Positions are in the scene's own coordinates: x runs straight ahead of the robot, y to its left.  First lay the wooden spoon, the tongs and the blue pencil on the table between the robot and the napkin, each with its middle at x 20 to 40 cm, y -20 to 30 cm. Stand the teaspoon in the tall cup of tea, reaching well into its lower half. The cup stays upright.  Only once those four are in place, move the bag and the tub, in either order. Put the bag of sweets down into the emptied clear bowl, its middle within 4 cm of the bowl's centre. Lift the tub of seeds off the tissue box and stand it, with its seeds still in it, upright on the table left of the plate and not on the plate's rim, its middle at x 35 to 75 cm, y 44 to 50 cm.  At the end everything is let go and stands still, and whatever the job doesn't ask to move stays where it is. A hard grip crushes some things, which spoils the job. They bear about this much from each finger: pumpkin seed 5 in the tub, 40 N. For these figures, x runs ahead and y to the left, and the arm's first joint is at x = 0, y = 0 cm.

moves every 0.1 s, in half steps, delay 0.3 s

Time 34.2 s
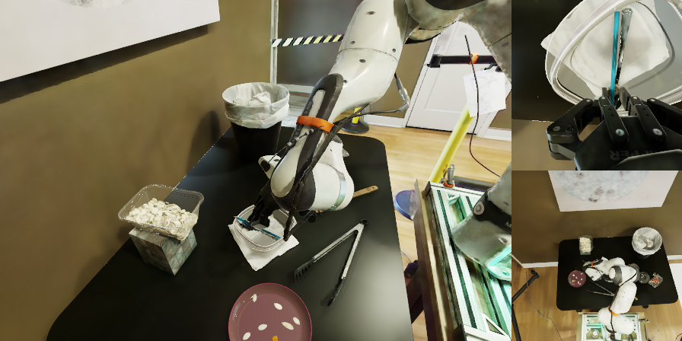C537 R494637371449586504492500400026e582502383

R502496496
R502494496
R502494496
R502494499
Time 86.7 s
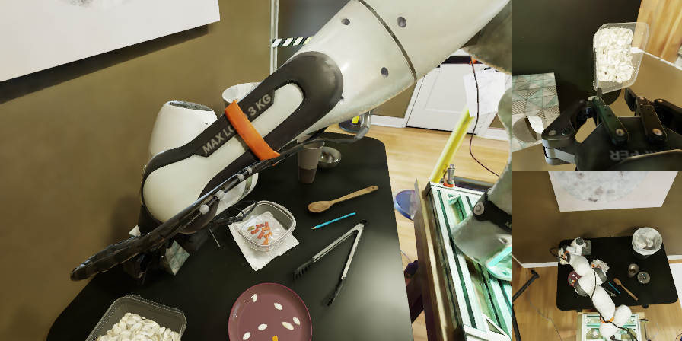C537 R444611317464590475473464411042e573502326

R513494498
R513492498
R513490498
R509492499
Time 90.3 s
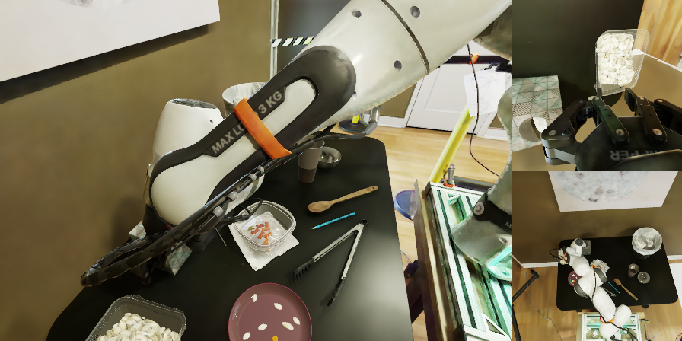C537 R447611317465591477473466410042e574500325

hold
hold
hold
hold
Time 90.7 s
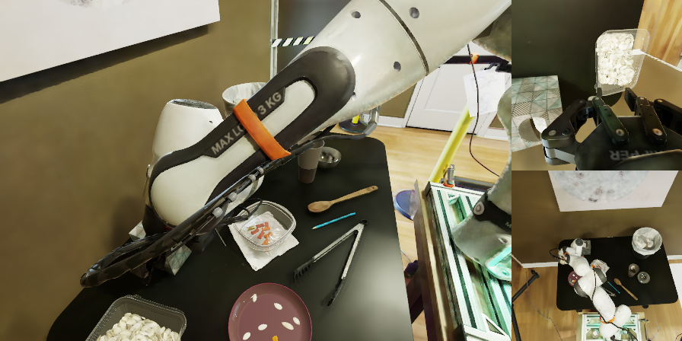C537 R447611317465591477473466410042e574500325

done
